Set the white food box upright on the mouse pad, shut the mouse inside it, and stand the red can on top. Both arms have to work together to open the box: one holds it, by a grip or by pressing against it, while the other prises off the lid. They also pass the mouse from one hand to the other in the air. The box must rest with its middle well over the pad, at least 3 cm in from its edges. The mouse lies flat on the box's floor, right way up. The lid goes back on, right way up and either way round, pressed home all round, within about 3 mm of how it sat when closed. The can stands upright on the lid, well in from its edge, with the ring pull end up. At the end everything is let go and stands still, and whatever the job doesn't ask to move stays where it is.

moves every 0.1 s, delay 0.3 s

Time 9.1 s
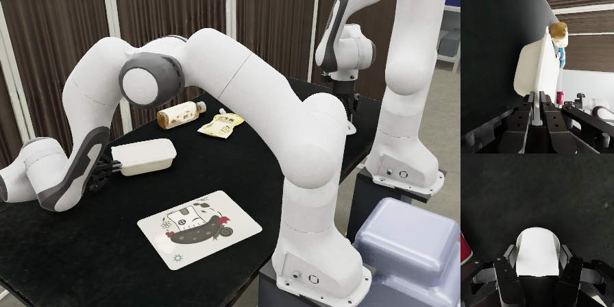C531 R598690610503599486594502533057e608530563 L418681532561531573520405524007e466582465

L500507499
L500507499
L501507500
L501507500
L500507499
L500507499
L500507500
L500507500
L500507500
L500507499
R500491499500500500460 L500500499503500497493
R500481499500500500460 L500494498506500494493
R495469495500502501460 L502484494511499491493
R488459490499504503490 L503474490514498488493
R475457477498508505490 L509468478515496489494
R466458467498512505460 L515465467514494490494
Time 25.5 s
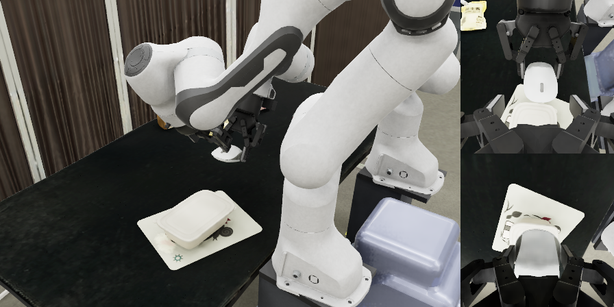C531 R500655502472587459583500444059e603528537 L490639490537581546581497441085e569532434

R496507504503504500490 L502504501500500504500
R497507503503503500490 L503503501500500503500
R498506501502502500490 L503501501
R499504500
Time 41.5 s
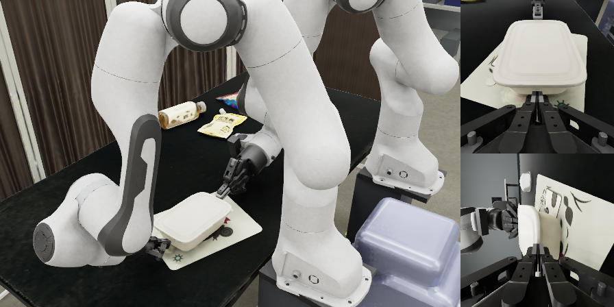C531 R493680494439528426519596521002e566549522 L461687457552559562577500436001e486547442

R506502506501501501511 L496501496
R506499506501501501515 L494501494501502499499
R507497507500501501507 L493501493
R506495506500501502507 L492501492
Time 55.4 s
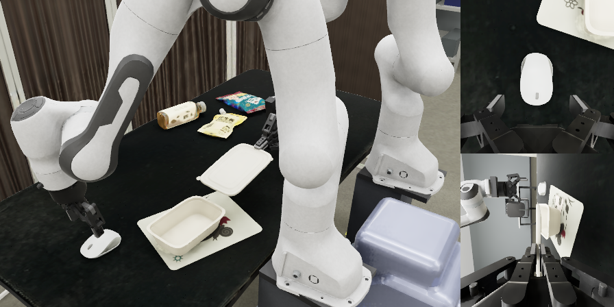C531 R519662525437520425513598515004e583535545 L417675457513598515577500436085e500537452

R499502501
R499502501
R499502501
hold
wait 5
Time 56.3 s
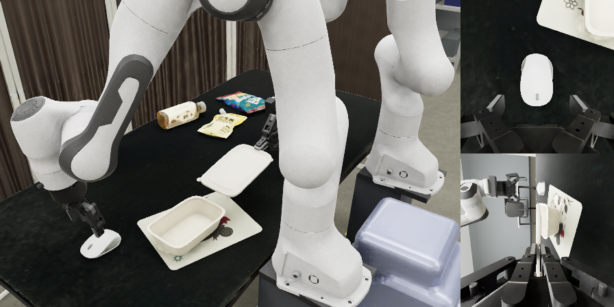C531 R519663525437520425513598515004e582536544 L417675457513598515577500436085e500537452

hold
L502509502
L503519504
L504531507
L504540509
L502541509
L502537507
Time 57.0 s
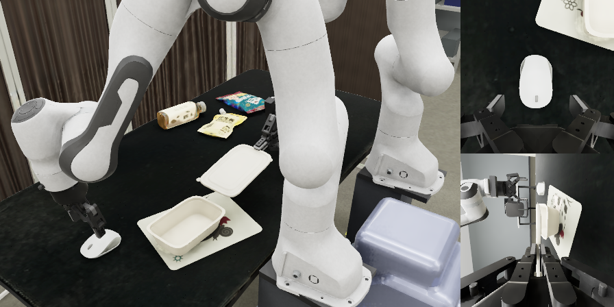C531 R519663525437521425513598516004e582536544 L418676458514598515577499436085e499538453

L500527504
L498518501501501503500
L496509500502501503500
L495504500502501503500
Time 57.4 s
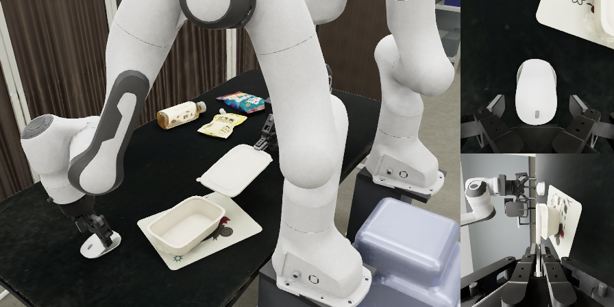C531 R519663525437521425513598516004e582536544 L420687460516598514577497436085e494542455

L495502500502500503500
L495502500502500503500
L496502501502500503474
L496502501502500503474
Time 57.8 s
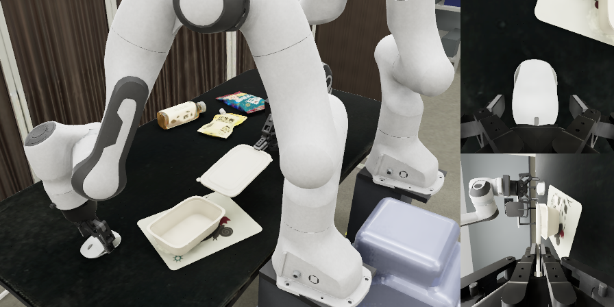C531 R519663525437521425513598516004e582536544 L421690460516598514577497436085e492543456

L497502500501500503477
L499502500500500502487
hold
hold
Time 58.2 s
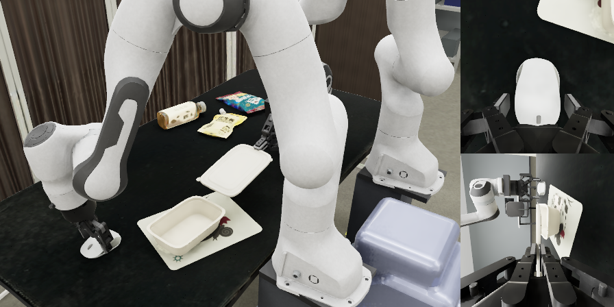C531 R519663525437520425513598515004e582536544 L419690460514598516577499436067e491544455

L502501500
L502501500
L502501500
L502501500
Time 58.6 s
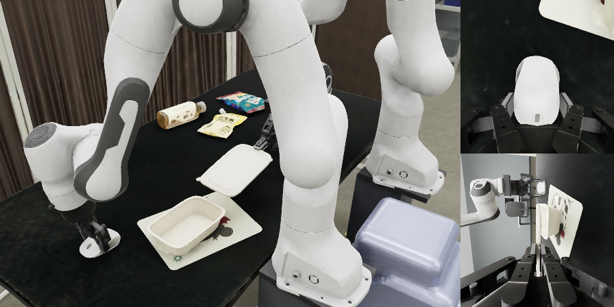C531 R519663525437520425513598515004e582536544 L419690460513598516577500436059e491544456

L502501500
L502501500
L502501500500500500460
L502501500500500500460
L502501500500500500460
L502501500
L502501500
L502501500
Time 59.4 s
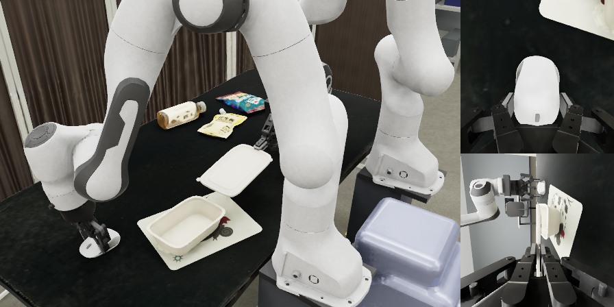C531 R519663525437520425513598515004e582536544 L419690460513598516577500436057e492543455

L502501500
L502501500
L502501500
L502501500
L502501500
L502501500
L502501500
L502501500
L502501500
L502501500
L502501500
L502501500
L502501500
L502491500
L502481500
L509466501
L516451502
L534443505
L551440508
L570451511
L583462514
L593475514
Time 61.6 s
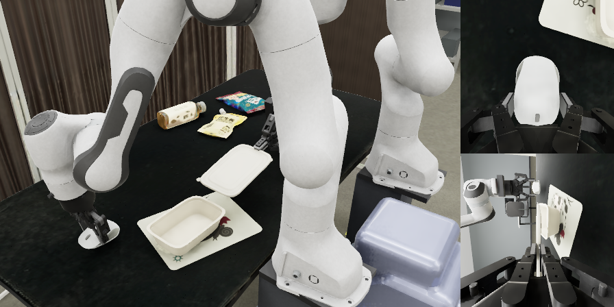C531 R519663525437520425513598515004e582536544 L420682461512598517576502435057e498539454

L595483514
L590489514
L584491514
L569495512
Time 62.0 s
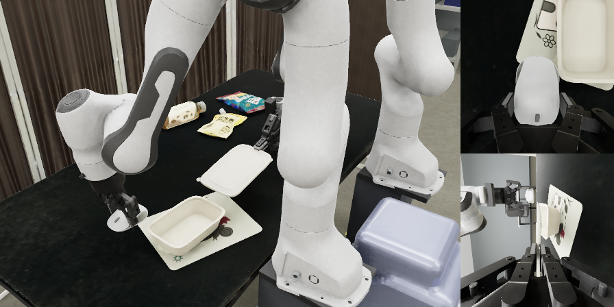C531 R519663525437520425513598515004e582536544 L440673465514598517576500435057e516531449

L556498510
L539505507
L527511506
L516517505
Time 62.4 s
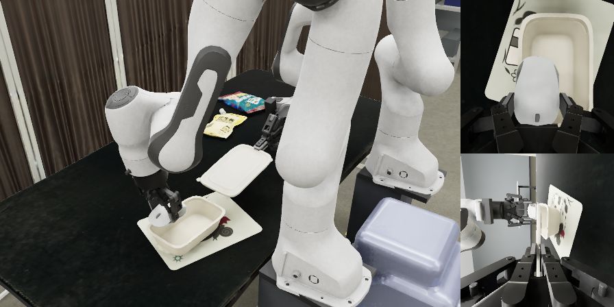C531 R519663525437520425513598515004e582536544 L462674469515598517576499435057e530527444

L510522506
L505524504
L503526502
L501522501
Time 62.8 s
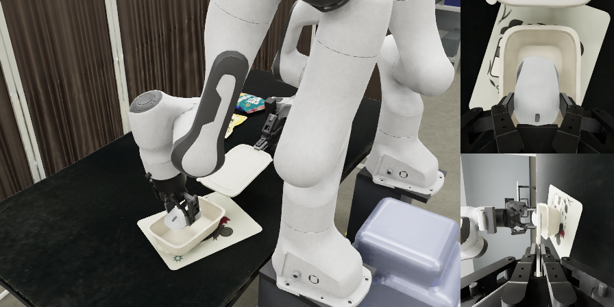C531 R519663525437520425513598515004e582536544 L470677469513598516577501436057e533527444

L500518502
L497511503
L496507504
L496503504
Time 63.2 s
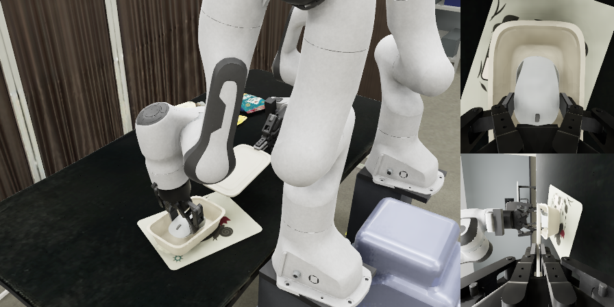C531 R519663525437520425513598515004e582536544 L471683469512598516577501437057e527528447

L497501504
L497500504
L498499505
L498499505
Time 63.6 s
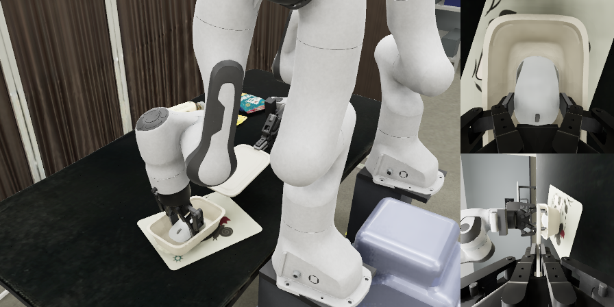C531 R519663525437520425513598515004e582536544 L471687469513598516577500436057e523528450

L498499504
L499500503
L500500502
hold
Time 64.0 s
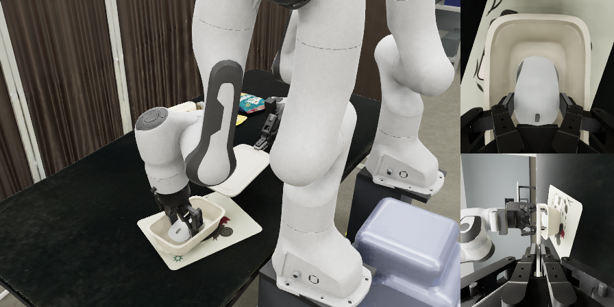C531 R519663525437520425513598515004e582536544 L471686470512598516577500436057e522529450

L502499501500500499514
L502497501500500499506
L501490501500500499506
L501482500
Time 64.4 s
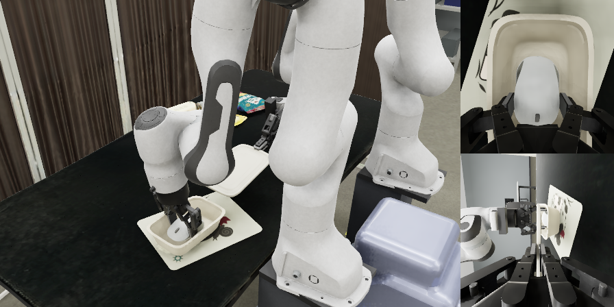C531 R519663525437520425513598515004e582536544 L470687470513598516577500436057e522529450

R500500499 L497468496
R499500498 L494456491502499500500
R492499490501500499496 L485455479508498496500
R485498483 L478457467513498492500
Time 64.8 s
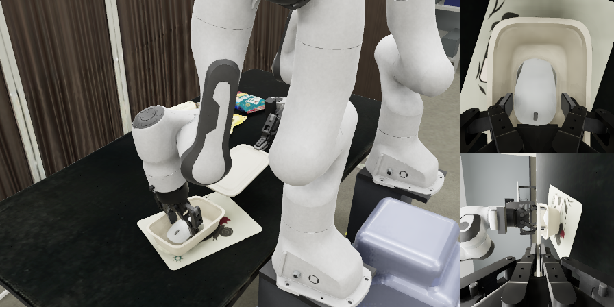C531 R519663525437520425513598515004e582536544 L471685471515598515576499435063e523528449

R475497470503499497496 L470471455520499486500
R468497460504498496496 L464484447525500481500
R461496454505498494496 L459496444528500477500
R459495451505498494496 L455507443529501475500
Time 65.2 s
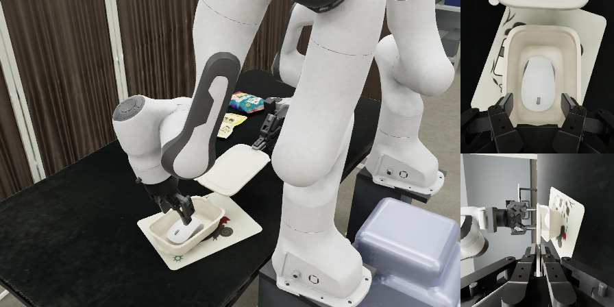C531 R518663524436519426513598515004e582536544 L467676468519596521577499436063e531527443

R459495453505498494496 L458515450524503477500
R461496456505498494496 L464520459520504479500
R468497465504499495496 L476521474513504485500
R474498473504499495496 L485517486508504490500
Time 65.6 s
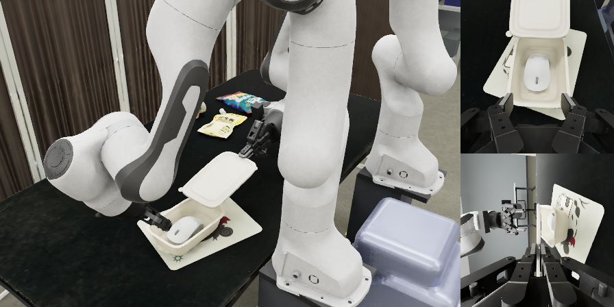C531 R507662511437523426515597517004e584535538 L456667452537577552579503439063e514531442

R483500484503499496496 L493511494504503495500
R490502492503500497496 L497503498503501497500
R494503496503500497496 L499499498
R496504497503500497496 L501498497
